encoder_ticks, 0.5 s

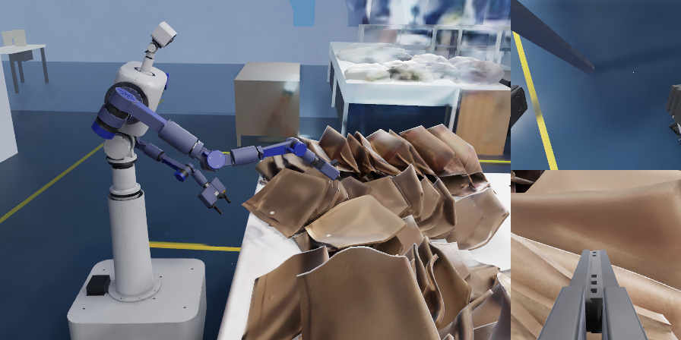R joints -13 88 61 -46 23 43 1, 907 -143 194, 75 24 -61, 31 -95 1, 0. L joints 83 89 -64 -84 31 36 -6, 396 331 -147, 62 -4 -79, -48 -80 -34, 82. Base. Camera 519 -2032 923, 2 94 -34, 100 -2 0
1896,3051,2742,1529,2310,2533,2057,0,2990,3057,1316,1094,2403,2459,1976,82,0,0,2048

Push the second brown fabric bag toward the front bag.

1891,3055,2743,1546,2310,2514,2050,0,3002,3049,1353,1094,2459,2442,2010,82,0,0,2048
